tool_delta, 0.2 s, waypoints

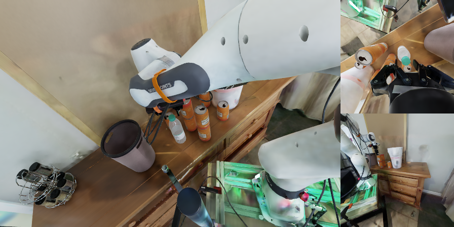R -129 494 431, 0 100 0, -99 0 -11, 58. Camera 725, -20 73 65, 96 27 0

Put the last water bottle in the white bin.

R501504515500501499499
